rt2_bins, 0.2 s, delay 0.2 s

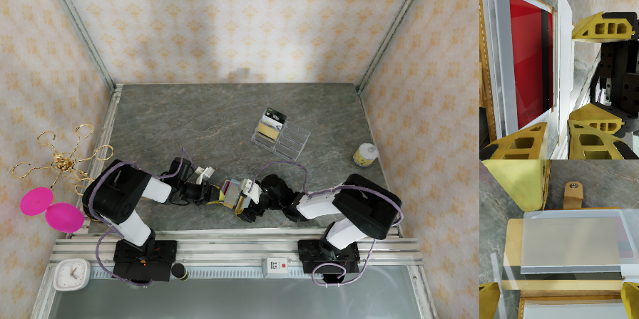R 173 -16 24, 27 74 -62, 93 -35 -2, 84. L 175 55 38, -7 -91 -41, -12 -40 91, 9. Camera -189 15 960, 49 -2 -87, -1 -100 2

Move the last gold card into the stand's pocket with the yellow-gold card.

0 128 128 128 128 128 128 38 128 128 128 128 128 128 228
